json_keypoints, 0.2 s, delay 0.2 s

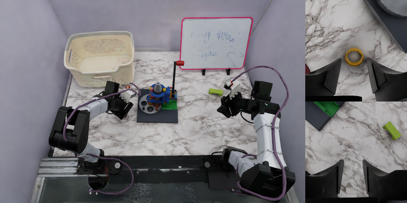R 232 -282 178, 58 48 -66, 64 -77 0, 41. L 288 210 22, 35 -34 -87, -68 -73 1, 56. Camera -168 55 940, 49 -1 -87, -1 -100 1
{"right": {"points": [163.1, -338.8, 257.4, 212.5, -258.1, 177.5, 251.8, -305.1, 177.8]}, "left": {"points": [245.7, 250.6, 127.2, 261.7, 182.2, 22.7, 314.0, 237.9, 22.2]}}

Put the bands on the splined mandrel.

{"right": {"points": [163.1, -339.3, 257.2, 212.3, -258.4, 177.2, 252.1, -306.2, 177.5]}, "left": {"points": [246.8, 249.3, 125.5, 264.5, 179.6, 22.2, 316.6, 235.3, 21.7]}}
